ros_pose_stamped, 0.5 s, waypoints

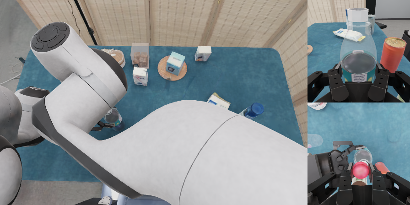R 438 173 274, 2 1 -100, -11 -99 -2, 28. L 428 170 138, 1 -93 -38, -100 -1 0, 58. Camera 235 -28 840, 36 5 -93, 10 -99 -1
right_pose: {position: {x: 0.4376, y: 0.1734, z: 0.2736}, orientation: {x: -0.998, y: 0.057, z: -0.011, w: 0.008}}
right_gripper: {position: 0.0283}
left_pose: {position: {x: 0.4281, y: 0.1702, z: 0.1376}, orientation: {x: 0.589, y: -0.586, z: 0.396, w: 0.392}}
left_gripper: {position: 0.0576}

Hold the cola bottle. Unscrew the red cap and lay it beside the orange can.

right_pose: {position: {x: 0.4267, y: 0.1655, z: 0.2774}, orientation: {x: -0.999, y: 0.045, z: 0.001, w: 0.000}}
right_gripper: {position: 0.0000}
left_pose: {position: {x: 0.4267, y: 0.1702, z: 0.1338}, orientation: {x: 0.583, y: -0.590, z: 0.394, w: 0.396}}
left_gripper: {position: 0.0180}
